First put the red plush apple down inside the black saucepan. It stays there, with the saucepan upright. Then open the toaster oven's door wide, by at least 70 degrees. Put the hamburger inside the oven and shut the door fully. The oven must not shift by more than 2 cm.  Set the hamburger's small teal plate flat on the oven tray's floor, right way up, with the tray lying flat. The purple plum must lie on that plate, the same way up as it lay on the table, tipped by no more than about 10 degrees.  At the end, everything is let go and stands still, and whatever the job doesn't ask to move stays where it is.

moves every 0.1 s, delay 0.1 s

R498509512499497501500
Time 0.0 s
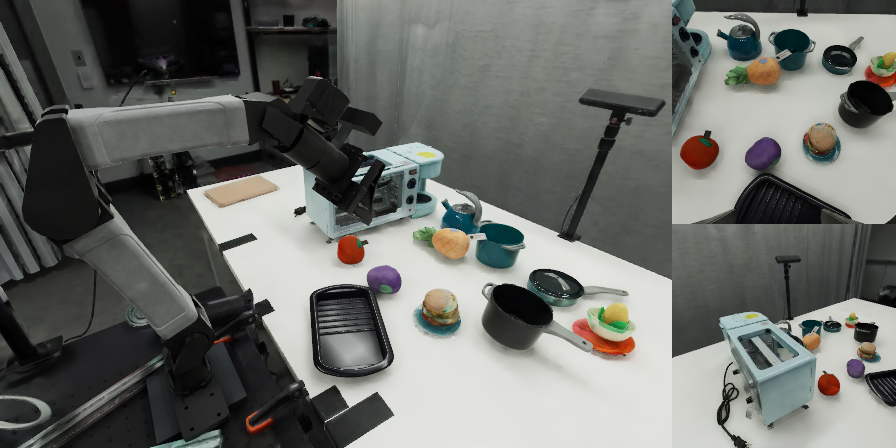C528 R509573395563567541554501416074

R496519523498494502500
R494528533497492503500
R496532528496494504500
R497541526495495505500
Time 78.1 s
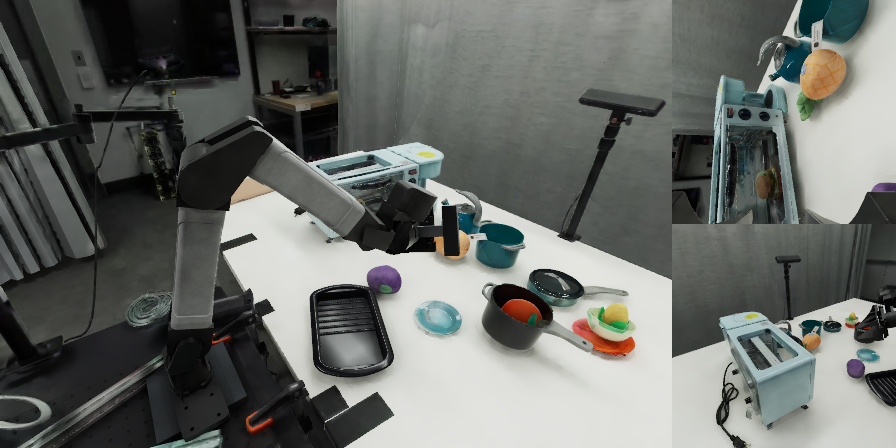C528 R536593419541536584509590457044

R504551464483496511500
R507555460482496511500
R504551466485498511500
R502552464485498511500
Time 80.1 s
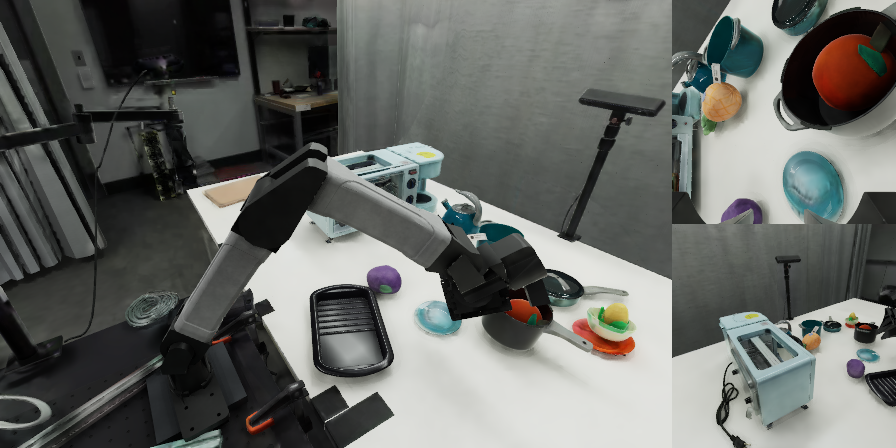C528 R555613384536562569517569429044

R490539481491501512500
R490538483491501511500
R489537485492501511500
R488536487493501512500
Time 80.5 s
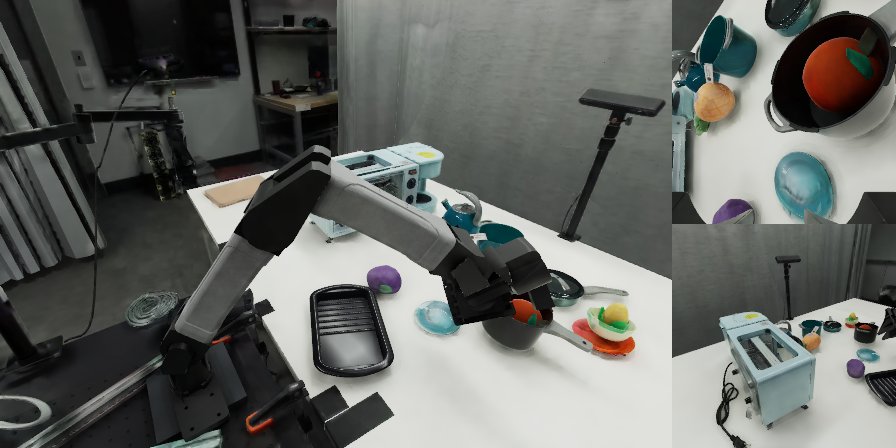C528 R556614382536564568518567428044

R487535488493501512500
R487535488493501512500
R487535488493501512500
R488531489494501511500
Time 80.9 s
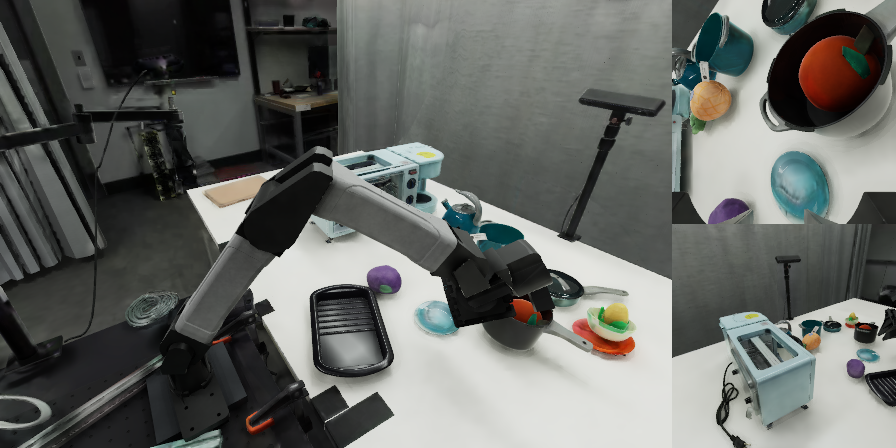C528 R556618381534566567516566426044

R489522492496501509500
R493509496498501505500
R497499499
R500497501
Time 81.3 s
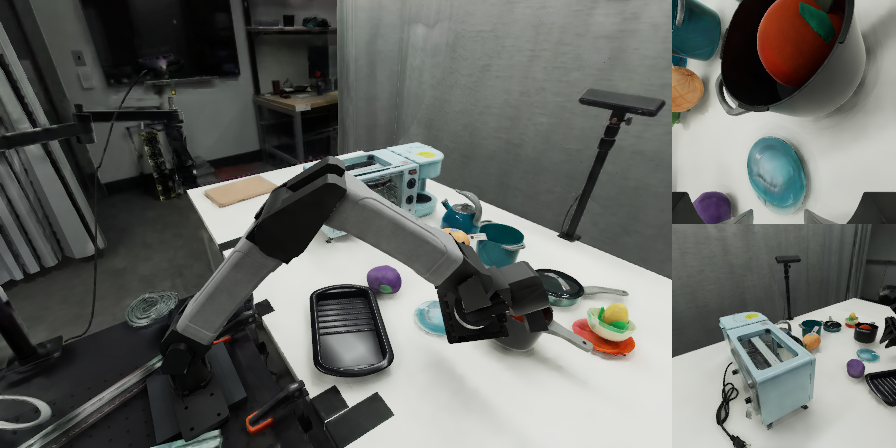C528 R553624378529572564510564424044

R501496502
R501496502
R501496502
R501496501
R501496502
R501497502
R501497501
R501497501
R505503501501502497476
R509508501501504494476
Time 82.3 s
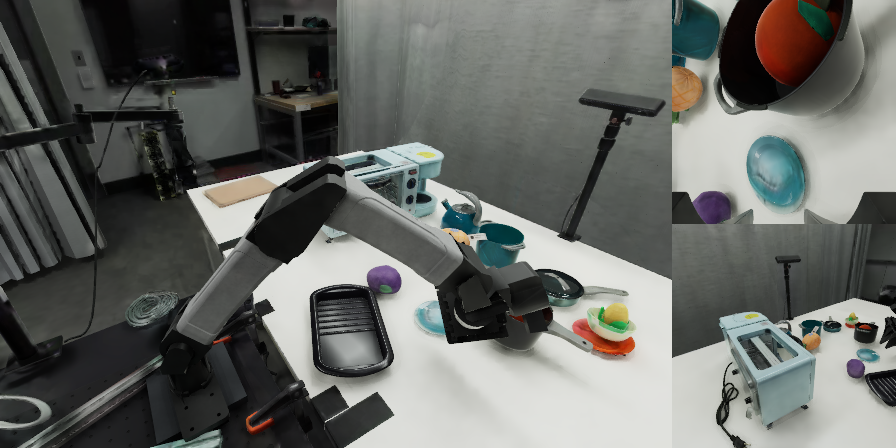C528 R553624378529572564510564424031

R512514504501506492489
R511518505501506492509
R511511504501505492500
R513507503501505491500
